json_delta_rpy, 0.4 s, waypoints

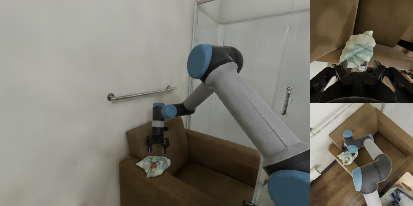R 656 -102 -58, -20 28 -94, -96 -26 12, 85. Camera 150 542 448, 62 -75 -23, -77 -64 2

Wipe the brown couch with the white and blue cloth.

{"arm": {"position": {"x": -1.7, "y": 0.6, "z": -9.9}, "rotation": {"roll": 1.9, "pitch": 0.2, "yaw": 1.2}, "grip": 0.44}}
